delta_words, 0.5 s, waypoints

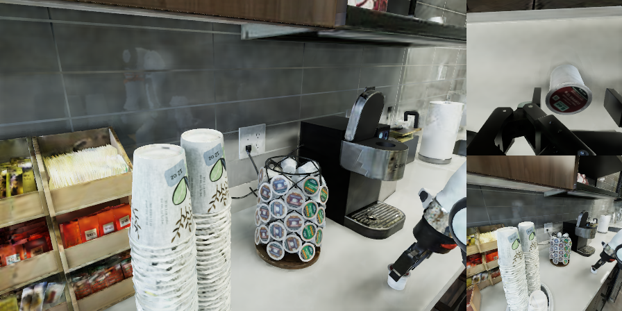R 404 477 540, -19 95 27, -84 -2 -54, 69. Camera 528, 0 31 95, 100 1 0

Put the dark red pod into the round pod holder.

R right 1 down 4 away 5 tipaway 1 ccw 2 open 1
